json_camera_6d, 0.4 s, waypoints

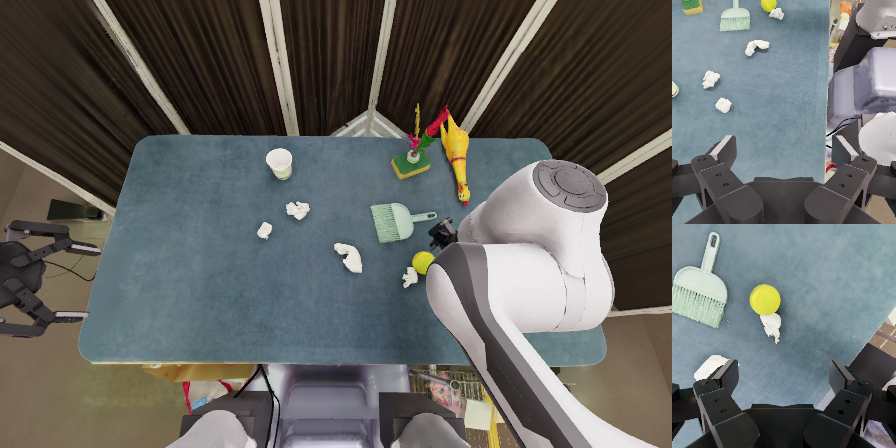R 225 82 605, -2 37 93, 52 80 -31, 79. L -365 86 445, 51 27 82, 9 93 -36, 85. Camera 849, 1 -37 -93
{"right": {"position": [0.225, 0.082, 0.605], "rotation": [0.852, -0.480, 0.210, 0.523, 0.795, -0.306], "gripper": 0.079}, "left": {"position": [-0.365, 0.086, 0.445], "rotation": [0.854, -0.261, -0.451, 0.093, 0.928, -0.361], "gripper": 0.085}}

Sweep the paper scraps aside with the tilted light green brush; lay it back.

{"right": {"position": [0.228, 0.068, 0.622], "rotation": [0.719, -0.641, 0.268, 0.695, 0.671, -0.258], "gripper": 0.073}, "left": {"position": [-0.387, 0.081, 0.414], "rotation": [0.745, -0.322, -0.584, 0.116, 0.925, -0.362], "gripper": 0.085}}
